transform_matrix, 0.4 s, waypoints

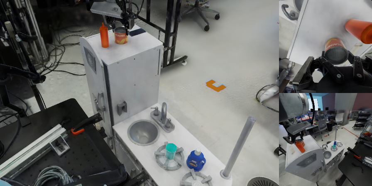R 637 487 427, 15 10 -98, -55 84 0, 65. Camera 190 -365 924, 40 62 -67, 84 -54 0
matrix: -0.822 -0.549 0.152 0.637 -0.539 0.836 0.103 0.487 -0.183 0.003 -0.983 0.427; gripper: 0.065

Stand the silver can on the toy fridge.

matrix: -0.819 -0.549 0.166 0.642 -0.538 0.836 0.113 0.490 -0.201 0.003 -0.980 0.423; gripper: 0.025
